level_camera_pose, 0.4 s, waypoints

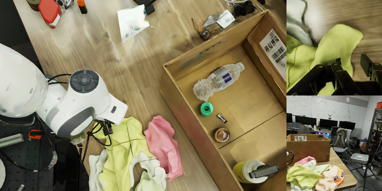R -124 1054 178, 5 99 -13, -32 14 94, 36. Camera 1089, 0 97 25, 100 0 0
R469763294505599487468514594036

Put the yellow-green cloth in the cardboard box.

R468763295504599487468514594000
